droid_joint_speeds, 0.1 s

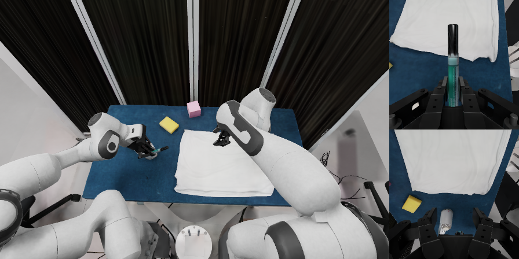R joints 13 -23 -2 -147 31 125 37, 393 -86 290, -1 45 -89, -100 -2 0, 55. L joints -58 -47 78 -160 22 139 32, 364 218 169, 2 -52 -85, -99 -11 4, 15. Camera -94 -24 1147, 52 4 -85, 6 -100 -1

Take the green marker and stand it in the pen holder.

[0.13, 0.20, -0.03, 0.08, 0.34, 0.08, -0.19, 0.35, -0.40, -0.09, 0.21, 0.17, -0.09, 0.03, 0.05, 1.00]
